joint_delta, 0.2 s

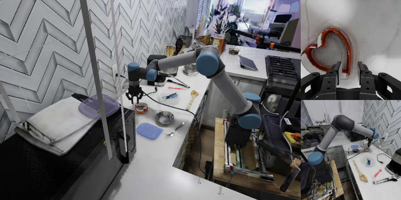R joints -176 -46 69 -113 -90 -120, 745 190 76, 0 0 -100, 82 57 0, 26. Camera 159 1153 875, 35 -74 -57, -90 -43 0

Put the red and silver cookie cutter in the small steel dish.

R502519516468499498501
